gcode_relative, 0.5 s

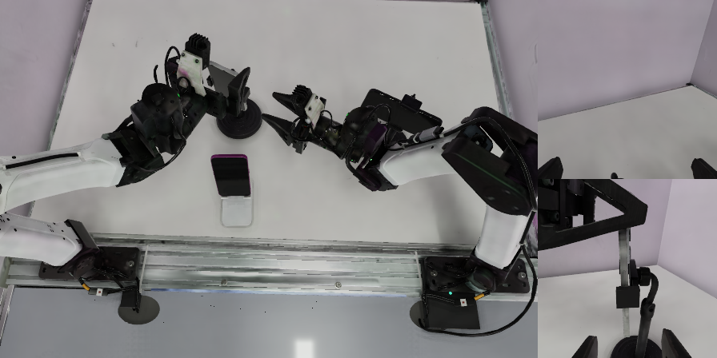R 286 25 191, 44 90 2, 89 -44 7, 45. L 328 120 274, 89 -44 -7, -44 -90 1, 94. Camera -143 17 886, 37 2 -93, 3 -100 -1

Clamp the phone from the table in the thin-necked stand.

T1 G91 G1 X0.7 Y0.7 Z-1.9 A-0.4 B0.4 C0.0 S46.3
T2 G91 G1 X-0.9 Y0.6 Z-0.3 A0.0 B0.1 C-0.1 S95.0
